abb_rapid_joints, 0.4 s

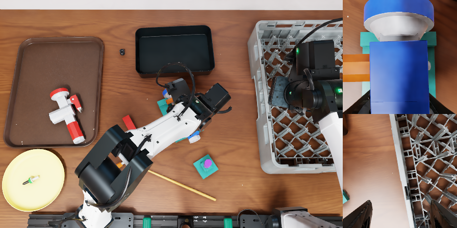R joints 6 80 79 -65 4 14, 321 -236 238, 42 -3 -91, -16 -99 -4, 53. L joints -46 114 77 -43 -27 -68, 339 17 66, 45 20 -87, 42 -91 1, 37. Camera 29 38 898, 34 1 -94, 1 -100 0
T_ROB_R: MoveAbsJ [5.9,79.8,79.1,-64.5,4.1,14.4], vmax, fine, tool0;
T_ROB_R: g_MoveTo 52.6;
T_ROB_L: MoveAbsJ [-46.4,113.9,77.1,-42.6,-26.9,-68.1], vmax, fine, tool0;
T_ROB_L: g_MoveTo 36.5;

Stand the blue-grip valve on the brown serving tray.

T_ROB_R: g_MoveTo 53.3;
T_ROB_L: MoveAbsJ [-46.2,111.6,82.7,-47.3,-27.3,-67.6], vmax, fine, tool0;
T_ROB_L: g_MoveTo 0.0;
